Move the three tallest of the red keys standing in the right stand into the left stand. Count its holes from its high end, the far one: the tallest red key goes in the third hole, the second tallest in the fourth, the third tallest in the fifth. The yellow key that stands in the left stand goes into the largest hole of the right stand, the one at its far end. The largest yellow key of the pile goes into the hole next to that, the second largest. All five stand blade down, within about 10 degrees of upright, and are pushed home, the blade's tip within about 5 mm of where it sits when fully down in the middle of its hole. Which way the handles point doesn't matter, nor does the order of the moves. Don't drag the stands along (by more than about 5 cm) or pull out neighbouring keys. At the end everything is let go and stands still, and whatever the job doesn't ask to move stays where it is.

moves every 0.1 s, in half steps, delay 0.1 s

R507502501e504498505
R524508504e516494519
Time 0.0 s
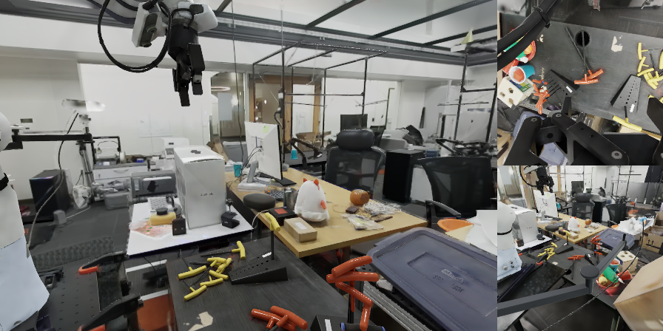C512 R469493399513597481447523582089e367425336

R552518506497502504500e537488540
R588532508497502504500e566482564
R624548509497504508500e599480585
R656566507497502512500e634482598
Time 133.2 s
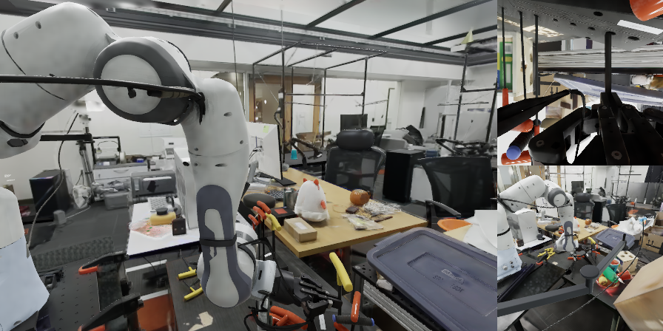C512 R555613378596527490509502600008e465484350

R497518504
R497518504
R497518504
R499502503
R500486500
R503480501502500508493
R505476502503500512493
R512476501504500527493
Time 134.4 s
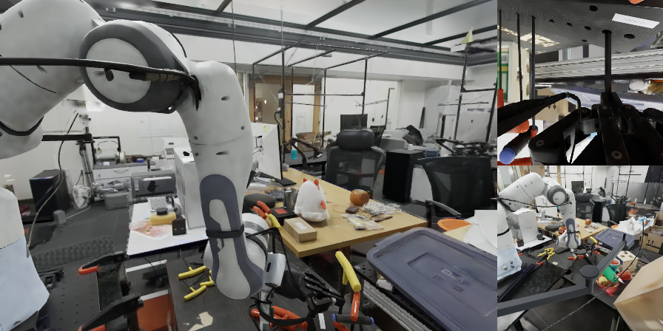C512 R557613379592540493508499600008e464480346

R516494497497502530493
R513492500497500521493e495492471
R510490502498500514493e497496470
R504490500498500510493
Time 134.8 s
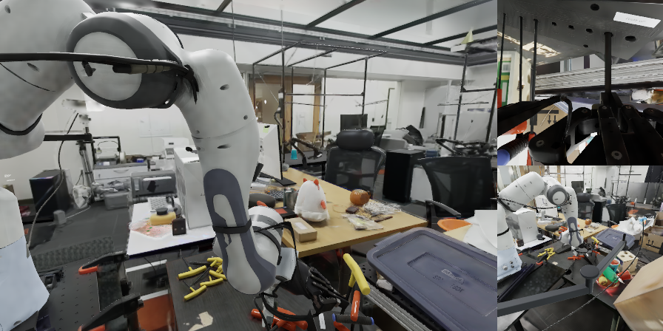C512 R559614379586550493509499600008e464479343

R503492496497500508493
R504494498496500506493
R504492500495500504493
R504490500495500504493
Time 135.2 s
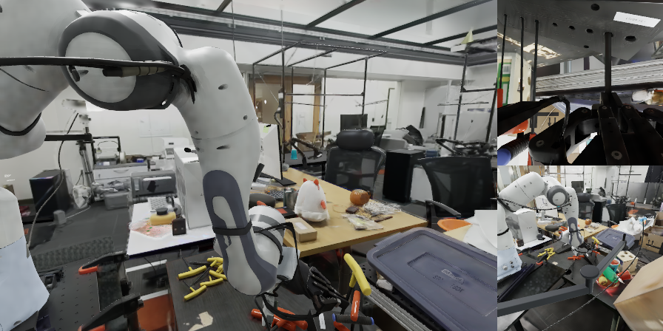C512 R559614378586551493509499600008e464479340

R506490499
R505492497
R503494496
hold
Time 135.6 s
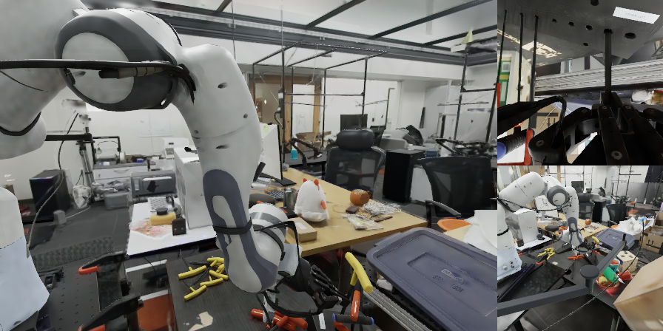C512 R560613378585553492509500600008e463479340

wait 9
R499502503
R499506503
R500508504
R500512504
R503514505
R503516505
R504516505
R504516505e505518496
R504516503e505518496
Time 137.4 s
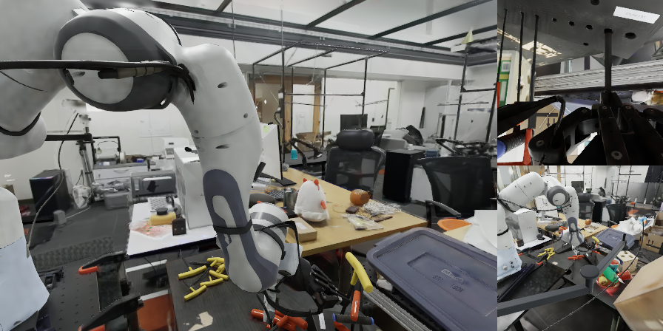C512 R560613379585553492509501600008e463479339

R505516502
R505514502
R507512501
R507508501
R504506500
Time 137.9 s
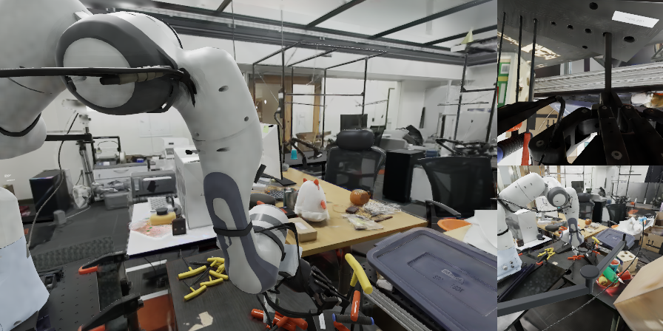C512 R560614379584553492509501600008e464480339

R502506499
R500504500
R500504500
hold
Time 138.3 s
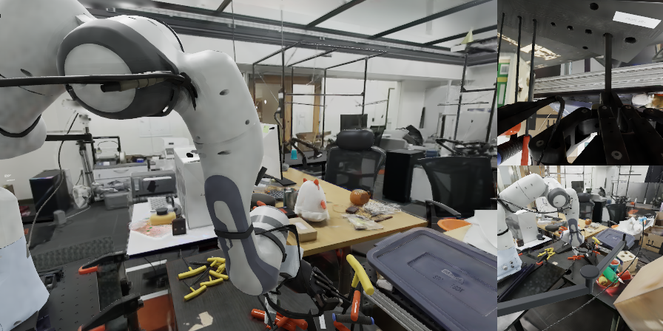C512 R561615379585553492509501600008e464481339

hold
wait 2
R496502500500498496493
R492502502499498489493
R486502502498498481493
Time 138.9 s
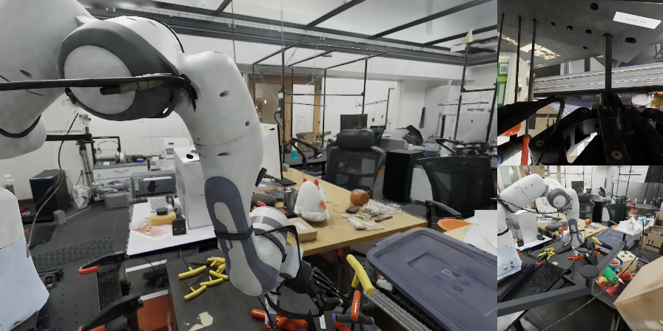C512 R561615379585552492508501600008e464482339

R479502502499500476493
R472504502501500475493
R470504503503500474493
R473506504504500480493
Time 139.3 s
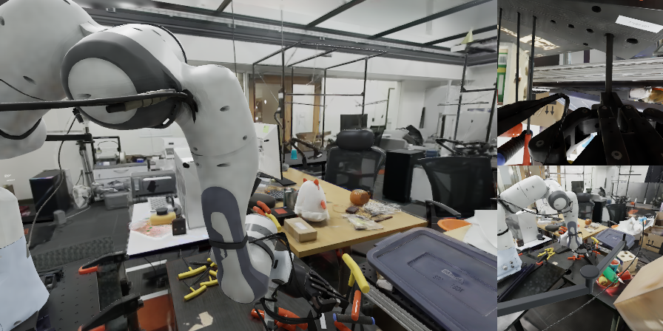C512 R559614379591541492508503600008e465484340

R473508504502498481493
R473508504501496479493
R478508504504496485493
R481506502504498489493
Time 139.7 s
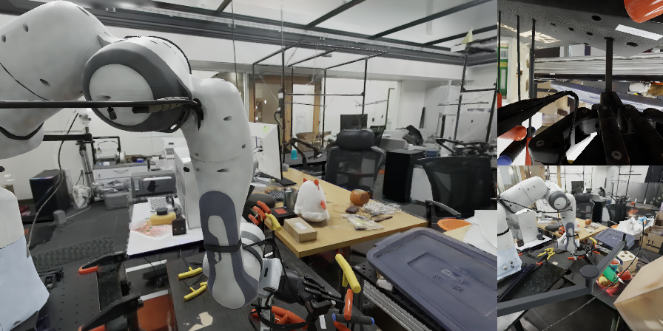C512 R557615380595531491508504600008e466486345

R487500502505498496493
R490498498506500499493
R492496497506500499493
R492496497
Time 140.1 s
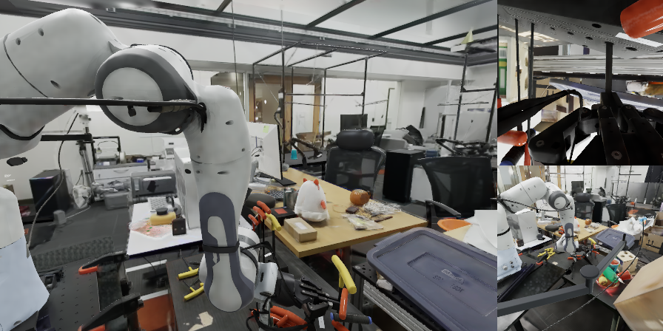C512 R556616380596528492508504600008e466487349

R493496499
R493494499
R494494501
R494494501
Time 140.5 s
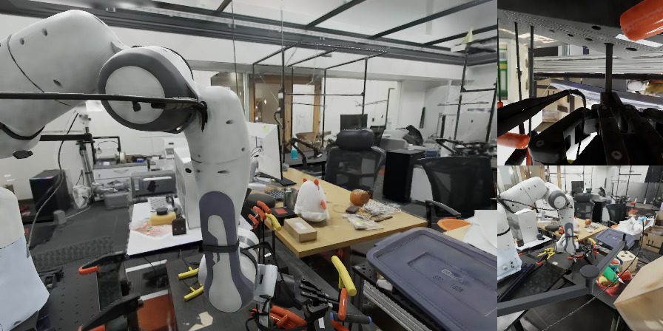C512 R556617380596528492508501600008e466487351

R496494500
R500494500
R502494499
R504494498
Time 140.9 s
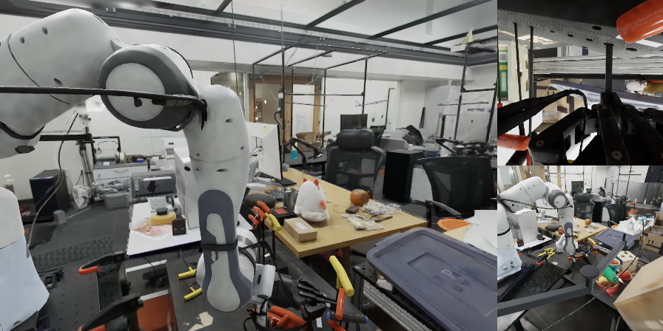C512 R554617380596528493507501600008e466486351

R506494499
R506494499
R506494499
R507502497
R507510497
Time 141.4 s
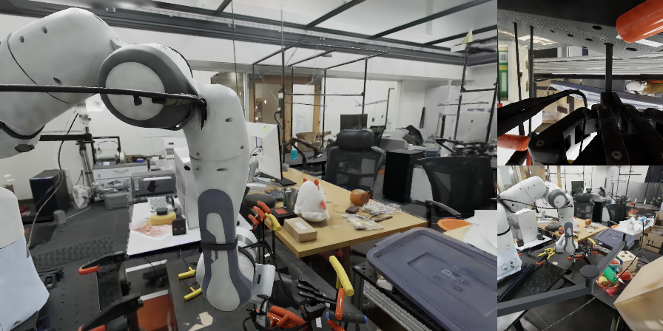C512 R554617380596529493507501600008e465486351

R507518497497498499493
R507524497496496497493
R505530497496494497493
R505532497
R504536498
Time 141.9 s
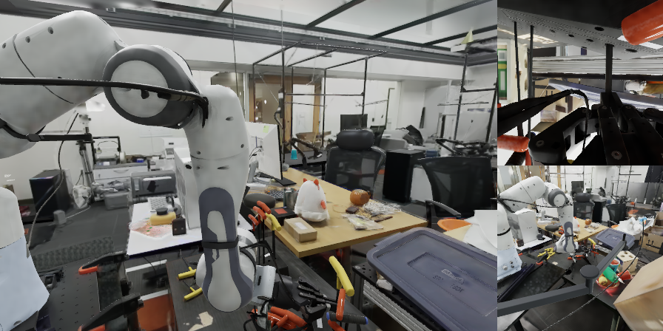C512 R555617380596528494505502600008e465486354

R504538500
R504544500
R504544500
R504544500
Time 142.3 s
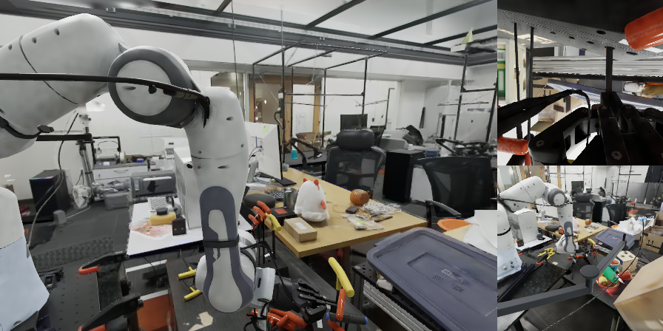C512 R555618380596527495504503600008e465486356

R502542499
R502542499
R502542499
R500540500
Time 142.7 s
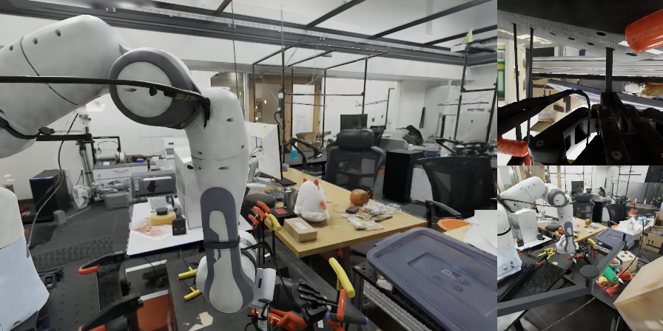C512 R555618380596527495504503600008e465487356

R497538499
R493534499
R492528497
R495516498
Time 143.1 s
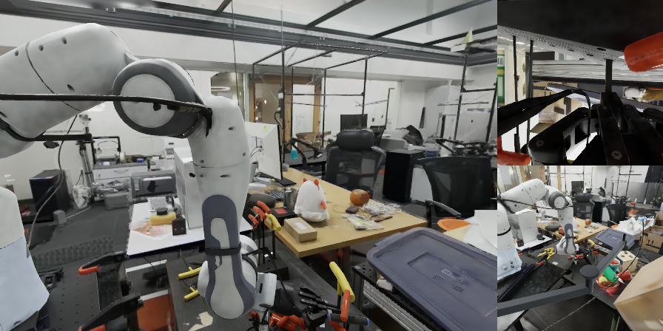C512 R556622380596526494505503600008e466491356

R496506500
R496506500
R496506500
R496506500502500504514
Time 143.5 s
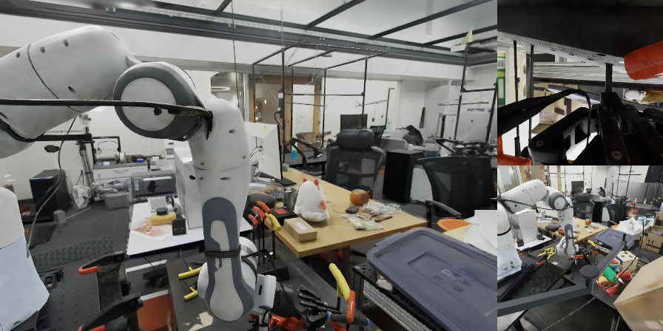C512 R555622380596526494505503600008e466492356

R496506500502500504513
R496506500501500502513
hold
R502492499
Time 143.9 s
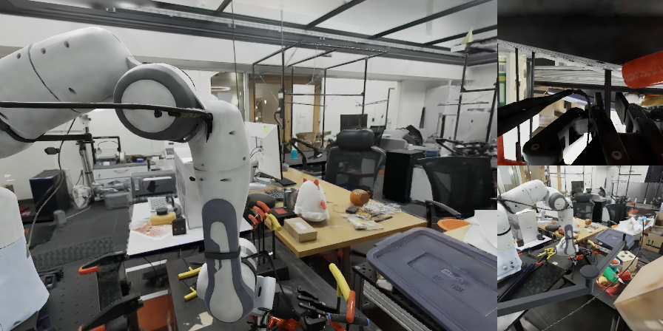C512 R554624380596528494505503600021e466492356

R503490501
R502490499
R502490499
R500492500
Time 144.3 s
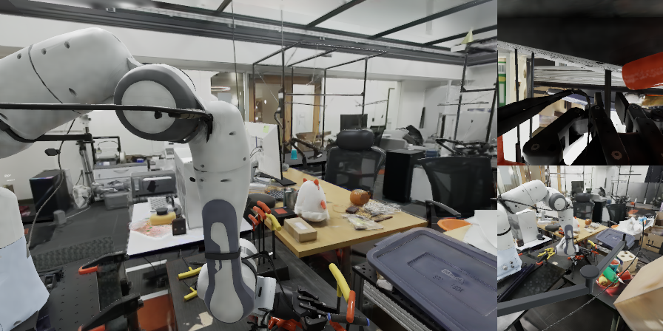C512 R555624380596528494505502600021e466492356

R500492500
R500492500
R480484501500500500509
R463476502500500500509
R445448502500500500512
R435420498500500500506
R439382494498500501505
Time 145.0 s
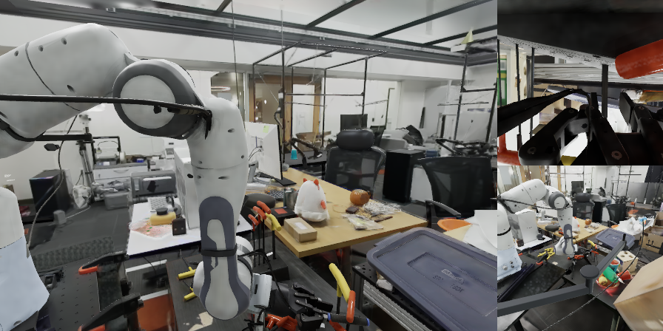C512 R552621381596527495505502600034e465489356

R447352488e459356456
R455332486500506504500e443340447
R458324482502510508500
R461328483506520517500
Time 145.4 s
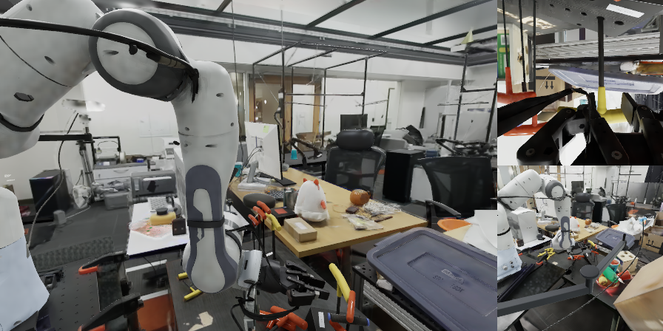C512 R547603381596526494507499600036e461473352

R463334489511528523500
R462350514516532528500e403364469
R459364535518534527500e410388479
R456406557517532525500
